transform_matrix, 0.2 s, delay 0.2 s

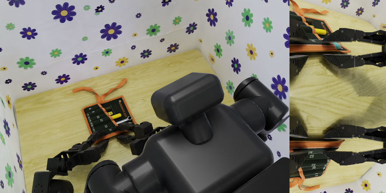R 352 63 33, 67 46 -58, 70 -13 71, 29. L 365 130 31, 40 -76 -52, -70 12 -71, 29. Camera -203 281 1108, 50 -31 -81, -53 -85 0
right matrix: -0.247 0.698 0.672 0.352 0.881 -0.127 0.455 0.063 0.403 0.705 -0.584 0.033; gripper: 0.029
left matrix: -0.596 -0.696 0.399 0.365 -0.642 0.115 -0.758 0.130 0.482 -0.708 -0.516 0.031; gripper: 0.029

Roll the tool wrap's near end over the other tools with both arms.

right matrix: -0.251 0.696 0.673 0.355 0.878 -0.129 0.461 0.065 0.407 0.707 -0.579 0.032; gripper: 0.043
left matrix: -0.595 -0.698 0.399 0.365 -0.643 0.115 -0.758 0.130 0.483 -0.707 -0.517 0.031; gripper: 0.026
